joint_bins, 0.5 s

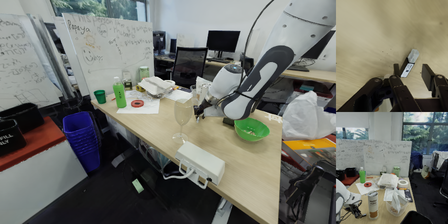R joints 0 48 -9 -113 -19 184 48, 675 -89 37, 38 -13 -91, 55 83 11, 38. Camera 327 451 451, 65 -54 -53, -63 -78 3

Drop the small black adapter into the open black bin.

127 136 129 136 129 128 128 109
